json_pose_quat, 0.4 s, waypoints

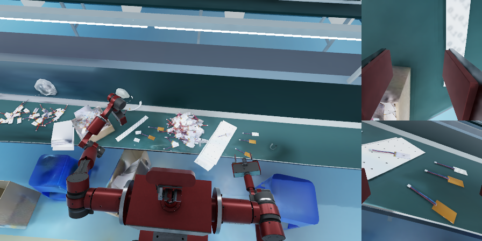R 390 -421 121, 94 0 -35, 10 -95 29, 92. L 594 454 106, 2 8 -100, -70 -71 -7, 41. Camera -136 -41 1335, 53 3 -84, 8 -100 1
{"right": {"position": [0.390, -0.421, 0.121], "rotation": [0.089, 0.811, 0.126, 0.564], "gripper": 0.092}, "left": {"position": [0.594, 0.454, 0.106], "rotation": [0.041, -0.926, 0.376, 0.006], "gripper": 0.041}}

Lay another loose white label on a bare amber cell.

{"right": {"position": [0.390, -0.421, 0.122], "rotation": [0.089, 0.812, 0.126, 0.563]}, "left": {"position": [0.546, 0.380, 0.060], "rotation": [0.024, -0.776, 0.631, 0.009], "gripper": 0.042}}
